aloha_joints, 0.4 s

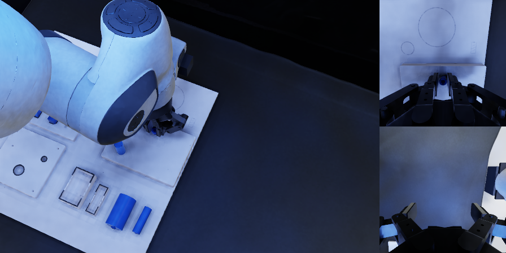R joints 0 -41 0 -154 0 111 44, 322 -254 298, -3 0 -100, -100 0 3, 85. L joints -10 16 -1 -140 0 157 -53, 474 154 45, 0 -1 -100, -7 -100 1, 16. Camera 196 -13 787, 37 13 -92, 33 -94 0
[-0.181, 0.281, -0.015, -2.451, 0.002, 2.732, -0.917, 0.19, -0.001, -0.708, -0.006, -2.685, -0.004, 1.944, 0.776, 1.00]

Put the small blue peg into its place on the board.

[-0.182, 0.218, -0.014, -2.459, -0.001, 2.677, -0.916, 0.00, -0.001, -0.708, -0.006, -2.685, -0.004, 1.944, 0.776, 1.00]
